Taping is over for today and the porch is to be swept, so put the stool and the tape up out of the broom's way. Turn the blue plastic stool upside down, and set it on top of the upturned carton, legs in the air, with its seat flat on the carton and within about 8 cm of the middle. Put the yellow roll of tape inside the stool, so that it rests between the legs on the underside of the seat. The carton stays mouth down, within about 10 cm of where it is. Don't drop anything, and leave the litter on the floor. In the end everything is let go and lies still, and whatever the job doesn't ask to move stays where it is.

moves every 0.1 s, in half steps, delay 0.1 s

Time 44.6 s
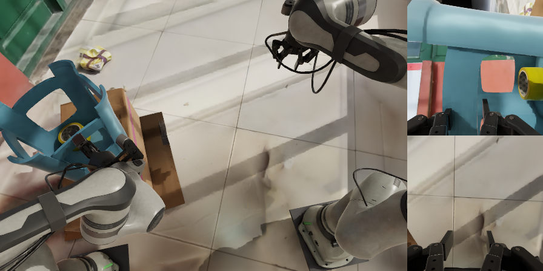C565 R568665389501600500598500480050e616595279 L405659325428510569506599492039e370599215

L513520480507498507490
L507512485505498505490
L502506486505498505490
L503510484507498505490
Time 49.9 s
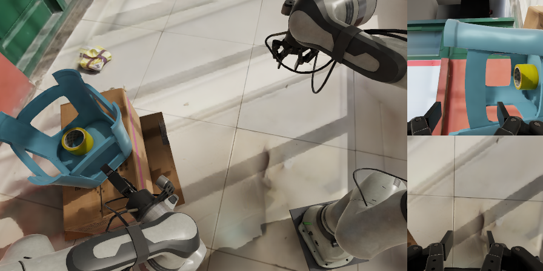C565 R568665389501600500598500480050e616595279 L427666303427496569496600502078e394595224

hold
hold
hold
hold
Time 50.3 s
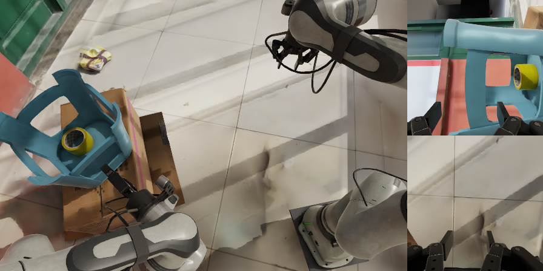C565 R568665389501600500598500480050e616595279 L427666303427496569496600502078e394595224

hold
hold
hold
hold
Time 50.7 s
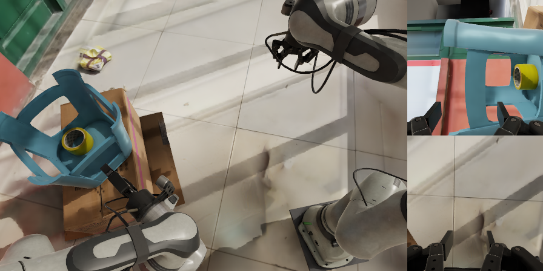C565 R568665389501600500598500480050e616595279 L427666303427496569496600502078e394595224

done
